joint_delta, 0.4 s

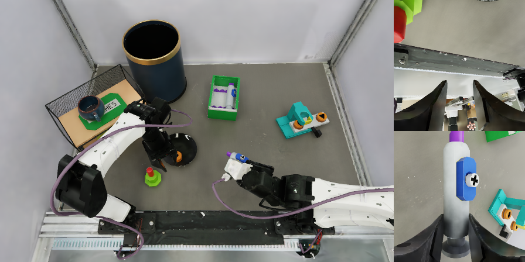R joints 75 51 31 -30 40 -14, 162 -134 126, 73 32 -61, 68 -39 62, 32. L joints -27 84 68 -75 13 -53, 169 153 143, -12 -20 -97, 46 -88 12, 37. Camera -157 31 965, 48 3 -87, 1 -100 -3

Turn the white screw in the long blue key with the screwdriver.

R500500500500500500468 L555438444506393610505
